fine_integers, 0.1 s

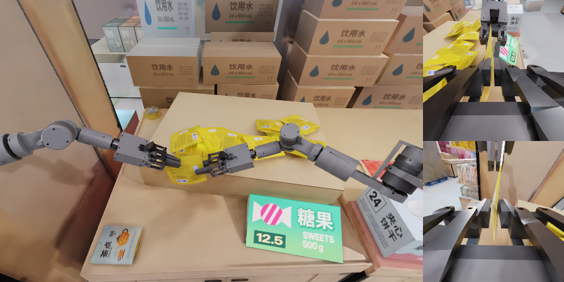R 606 45 329, -6 94 -33, 99 10 12, 14. L 591 126 384, 14 -82 -56, -99 -12 -7, 5. Base. Camera 103 -1 934, 74 0 -67, 0 -100 0
60636,4464,32903,-13178,-15941,-10731,1397,59143,12630,38400,17409,-15940,9893,487,0,0,0

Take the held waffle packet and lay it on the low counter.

60634,4463,32905,-13180,-15940,-10725,1050,59395,12727,38478,17466,-15851,9907,146,0,0,-1
